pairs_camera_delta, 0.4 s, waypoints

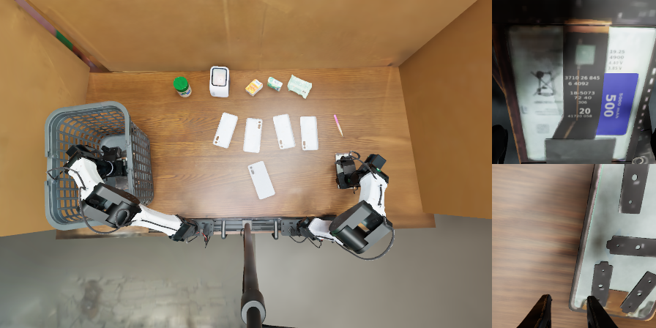R 430 74 970, -1 13 99, 99 -17 3, 24. L -558 36 965, 2 16 99, 99 -10 -1, 95. Camera 1019, 0 -15 -99

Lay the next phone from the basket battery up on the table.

R: position x=+27 y=+0 z=+11 rotation rx=+0.7 ry=+0.5 rz=-0.6 grip=+1 | L: position x=+0 y=+0 z=+0 rotation rx=+0.0 ry=+0.0 rz=-0.1 grip=+1
